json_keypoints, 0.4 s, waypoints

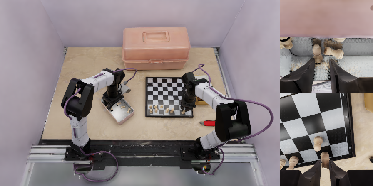R 236 -246 53, 12 -4 -99, -26 -97 1, 14. L 270 200 29, -12 10 -99, -74 -68 2, 27. Camera -162 13 956, 49 0 -87, -1 -100 0
{"right": {"points": [221.4, -241.2, 172.4, 240.4, -230.1, 53.3, 231.7, -262.9, 53.6]}, "left": {"points": [283.8, 187.4, 148.0, 252.6, 183.7, 29.8, 287.1, 215.4, 29.0]}}

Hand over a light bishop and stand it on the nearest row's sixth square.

{"right": {"points": [222.3, -241.0, 192.3, 245.1, -220.2, 73.2, 231.4, -272.1, 73.7]}, "left": {"points": [283.6, 193.9, 139.4, 258.8, 187.4, 19.8, 293.9, 218.5, 20.1]}}
